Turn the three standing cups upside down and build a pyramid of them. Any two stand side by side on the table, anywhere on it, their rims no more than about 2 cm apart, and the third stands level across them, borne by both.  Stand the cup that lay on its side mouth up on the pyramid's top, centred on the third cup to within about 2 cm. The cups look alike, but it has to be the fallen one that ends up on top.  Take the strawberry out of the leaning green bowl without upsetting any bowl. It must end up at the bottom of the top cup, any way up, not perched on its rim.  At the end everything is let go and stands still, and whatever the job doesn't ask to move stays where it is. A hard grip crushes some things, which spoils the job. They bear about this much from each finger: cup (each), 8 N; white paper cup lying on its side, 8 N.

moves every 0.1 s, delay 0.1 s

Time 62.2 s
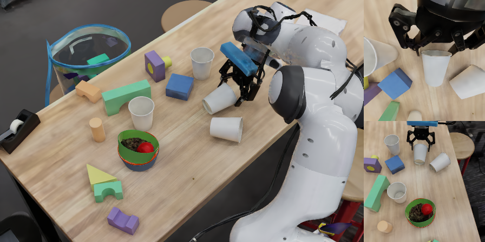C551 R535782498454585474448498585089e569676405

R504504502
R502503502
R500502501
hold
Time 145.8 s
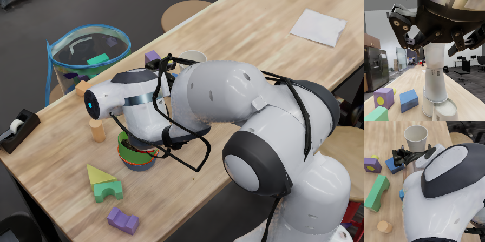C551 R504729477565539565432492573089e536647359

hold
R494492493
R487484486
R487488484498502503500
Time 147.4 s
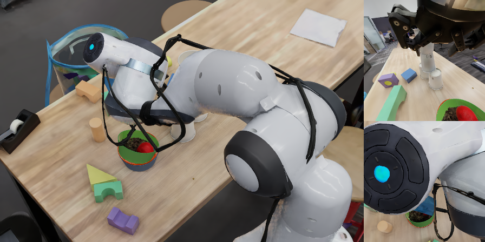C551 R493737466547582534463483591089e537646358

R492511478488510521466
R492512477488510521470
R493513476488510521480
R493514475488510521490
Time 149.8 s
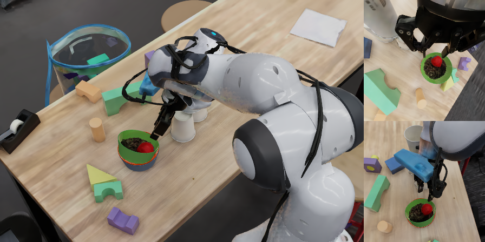C551 R478759448456589486517524595056e543645357

R494502488
R494502488
R495502488
R496501490
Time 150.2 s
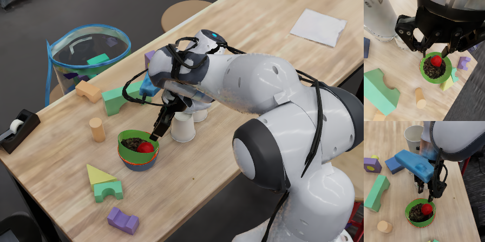C551 R478760447455588485517525595056e542645358

R498500492
R499498495
R501497497
R501497499
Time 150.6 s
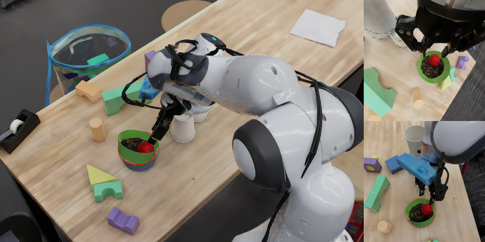C551 R476761445454587484516527595056e542645357

R502497499
R501498499
hold
hold
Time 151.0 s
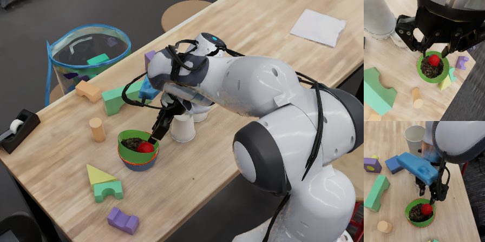C551 R477760444454587484516526595056e542645356

hold
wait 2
R498503498499507498500
R496505495498515497500
R494508493497521496500
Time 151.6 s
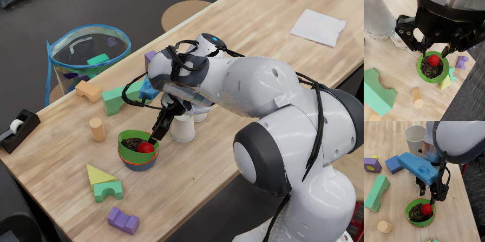C551 R477760444454587485519526595056e542645356

R493508490497524495500
R493508489497525495500
R493507489497526494500
R493510492498519496500
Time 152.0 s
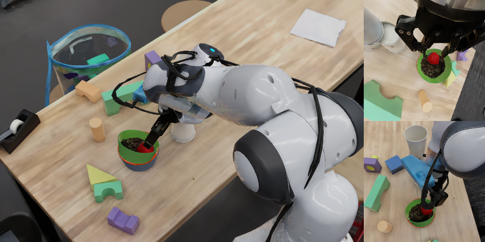C551 R475763442454588492540529587056e542645353

R492514494499512497500
R492514497499507498500
R493513500499504499500
R493510502499503499500
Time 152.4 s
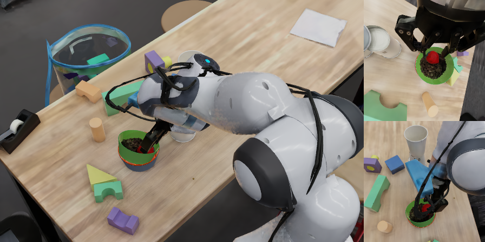C551 R473766440456590496550528582056e541644351

R493507502
R493506502499502500465
R493504502499502500465
R494504502500502500469
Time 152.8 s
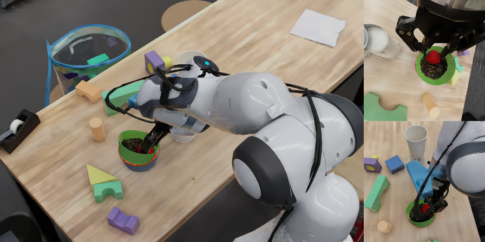C551 R473767440456590496551528581047e541645351

R494504503500502500479
R494504502499501500485
R496504501499501499485
R497504501499500500485
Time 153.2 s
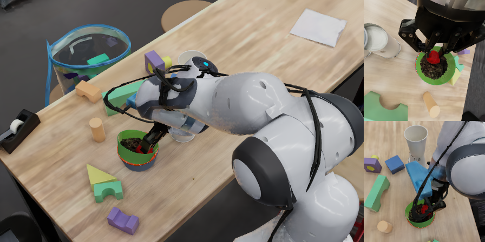C551 R472767440456590498552528581035e541645352

R497504501
R498504501
R499504501
R499503501
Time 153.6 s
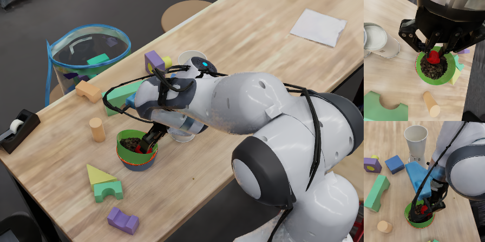C551 R472767440456590498553528580035e541645352

R505494500
R510485499
R518470500
R525454501
R526445504500499498488
R524441506500499496495
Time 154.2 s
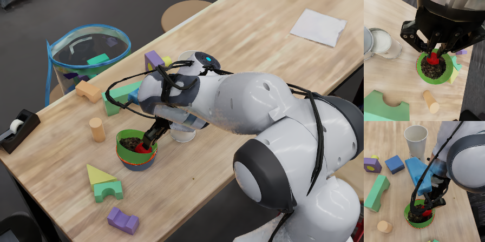C551 R474762441455589497552529580022e541644349

R525434512501499493500
R527428518501499490500
R531423525501500488500
R533420530500500487500
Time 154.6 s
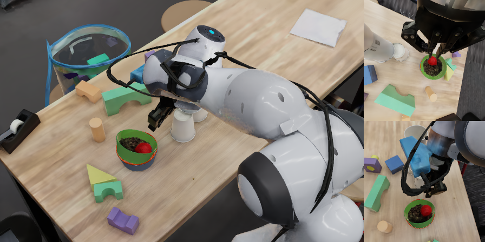C551 R479746446460592498554525581020e543644343

R534420532500500487500
R535421533500500486500
R536425535499500485500
R536429538499500485500
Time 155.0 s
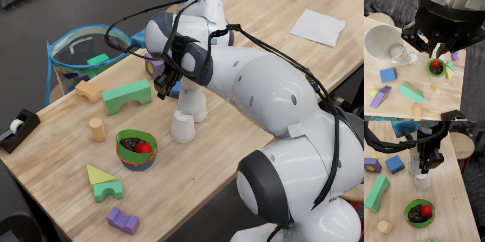C551 R486724455472596500556516581020e543644343

R535446540499500485500
R533462539498501486500
R530475534498501487500
R526482528498501489500
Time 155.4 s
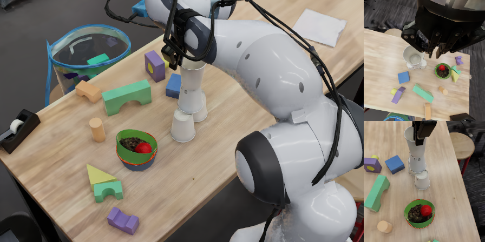C551 R494710466485599501558508581020e543644351

R521485519498500492500
R520486514498500492500
R520486511499501492500
R519487510499501493500
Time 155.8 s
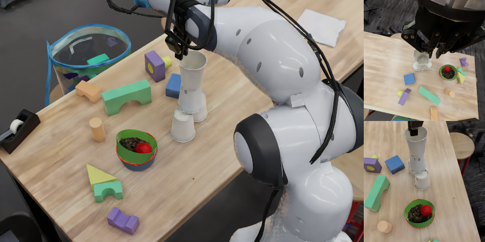C551 R498708473491600501558505581020e543646359

R518487508499501493500
R519488507499501494500
R519488506499501494500
R519489506499501494500
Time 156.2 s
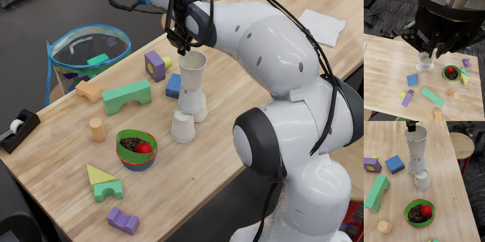C551 R500708476495600501558502581020e543646363

R518489505499501494500
R516489502499500495500
R514489500499500495500
R514489498499501496500
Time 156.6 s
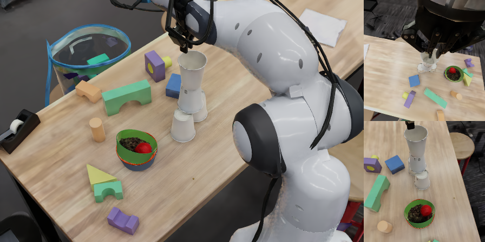C551 R501708478497600501558501581020e544647365

R514488497499501496500
R514488497499501496500
R514489497499501496500
R511490498
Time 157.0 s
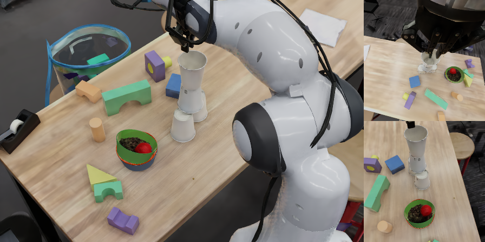C551 R503707478499600500558501581020e544647366

R507494498
R504497498
hold
hold
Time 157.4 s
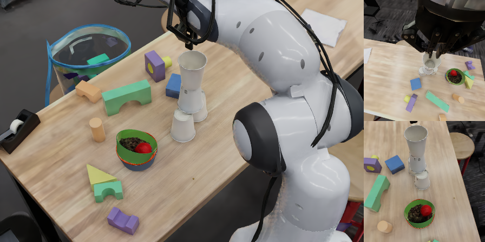C551 R505705478501600500559500581020e544647366

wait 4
R491503491497498501500
R482506483494497501500
R472509474490495502535
R464512470488495503535
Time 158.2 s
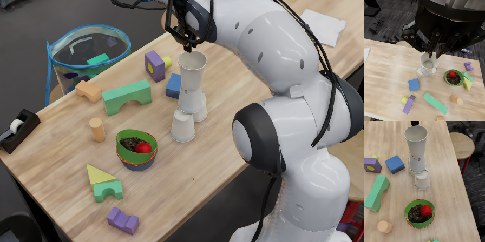C551 R503706475502600497558502582022e543647366

R460512470487495504532
R460517472487495505522
R461522474487495505513
R464525477487496505500
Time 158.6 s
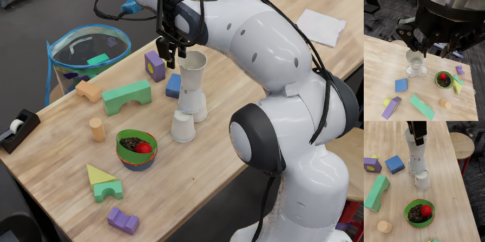C551 R494710465501599485553512584054e542648367

R468531479489497504500
R471536481490497504500
R473541480490497504500
R475544481491498504500
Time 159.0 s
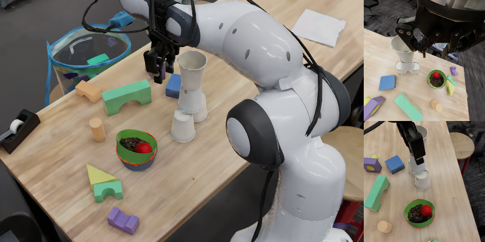C551 R486718459501597475549522584056e541649371

R476546483493498504500
R476548484494499504500
R480535489496500504500
R480535489496500504500
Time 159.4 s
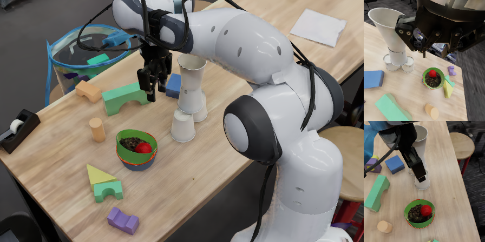C551 R481731454501594466546529584056e540651375

R480537488496499504500
R478543486496499504500
R481534489497499504500
R481535489497500504500
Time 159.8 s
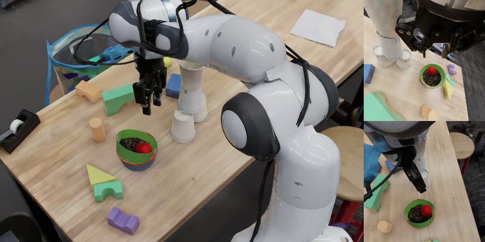C551 R477741451501593462544534583056e539653378

R482532490497500504500
R483531489497500504500
R484529490497500503500
R485525491498500503500
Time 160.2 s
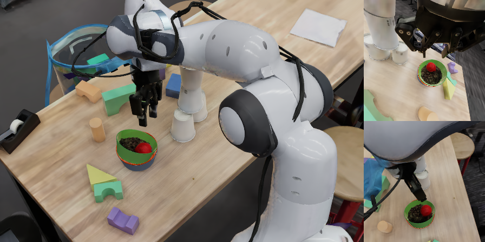C551 R474749448501591459543537582056e538654381

R487521493499501503500e493502501
R488518494500501503500
R490516494500501503500
R491514495500501503500
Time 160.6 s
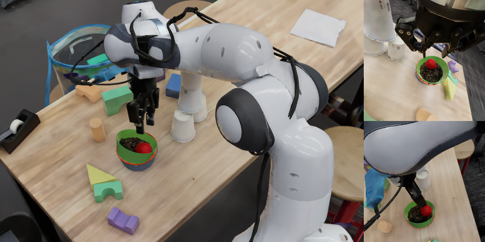C551 R472755446501590457542539582056e537656383

R492514495500501503500
R493514496500501504500
R493514496500501504500
R493511497500501503500
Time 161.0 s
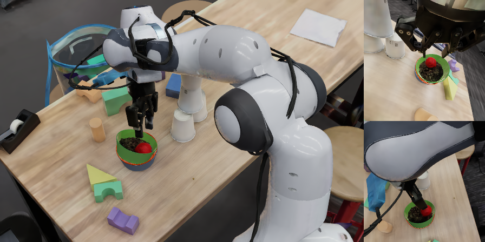C551 R471757445501590456542540582056e536656383

R494509498501501503500
R494507499501501503500
R494506499501501503500
R494505499501501503500
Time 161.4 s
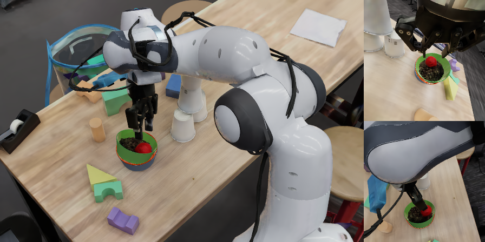C551 R471758445501590456542540581056e536656384

R494505499501501503500
R496504498
R498502498
hold
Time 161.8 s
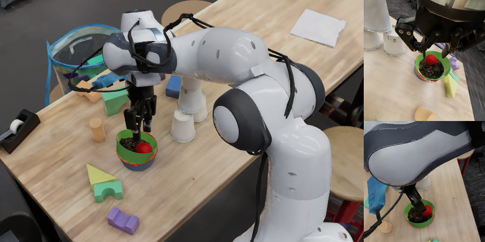C551 R469760445499590456543540581056e536656384

R502498499
R502497499
R502497499
R501498499
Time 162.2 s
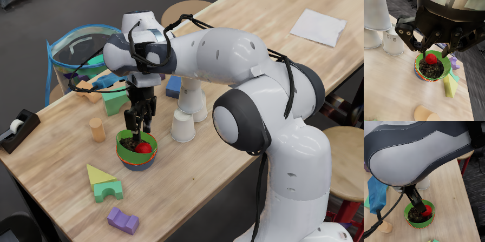C551 R469760445498590456542540581056e536656383

hold
hold
hold
hold
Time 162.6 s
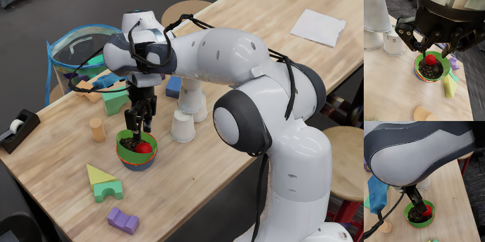C551 R470760444498590457542540582056e536656382

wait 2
R499510498
R498519495
R498524492
R498525489
R498521491
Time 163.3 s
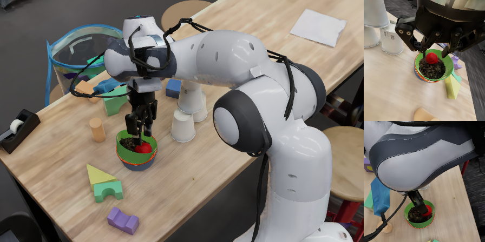C551 R470764443498590457542540582056e536656382

R497516493
R497510497
R496506499
R496503500499500501465
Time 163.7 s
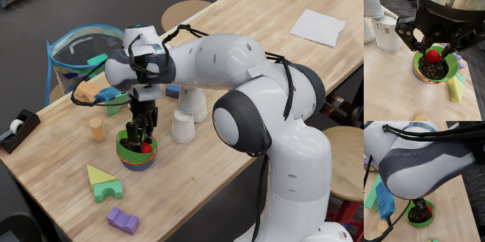C551 R470768441499590457542540582056e536656382

R496502500499500501465
R496502501499500501469
R497502501499500500478
R497502501499500500481
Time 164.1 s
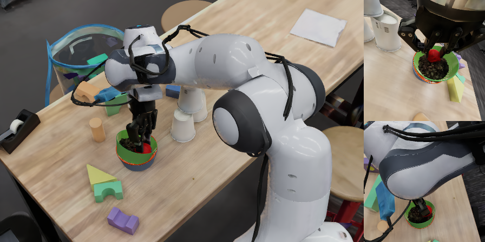C551 R470768440498590457542540581040e536656382

R497502501499500500481
R497502501499500500481
R497502501
R497502501
R498501500
R500501500
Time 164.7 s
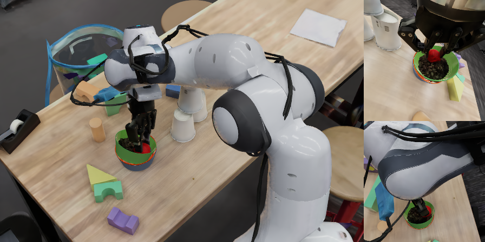C551 R469768441498590457542540581040e535656383

R501492503
R503483506
R503468514
R504453520
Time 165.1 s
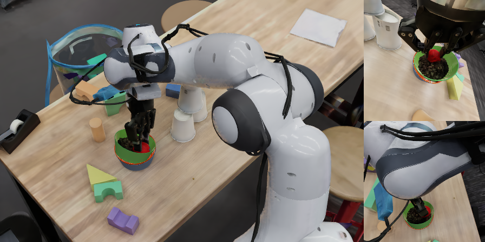C551 R468768442497590456541541581040e535656384

R506458517
R507470512
R508483505
R508491500
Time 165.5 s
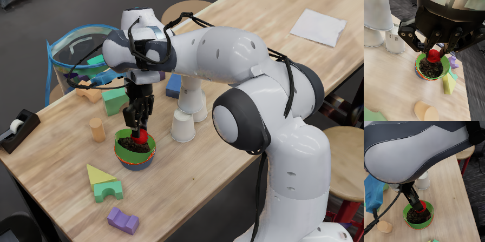C551 R468759446496590457541541582040e536657384

R508493499
R508492499
R508492501
R507493501
